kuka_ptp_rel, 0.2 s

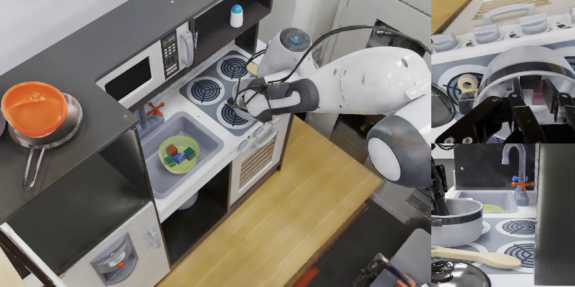R joints -10 43 -7 -97 10 157 -13, 723 -222 44, 30 -8 -95, 20 98 -2, 30. Camera 226 446 1031, 40 -40 -82, -71 -71 0

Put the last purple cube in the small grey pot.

PTP_REL {A1 -0.03, A2 0.05, A3 0.01, A4 0.10, A5 -0.02, A6 0.03, A7 0.01}
GRIP(34.1)
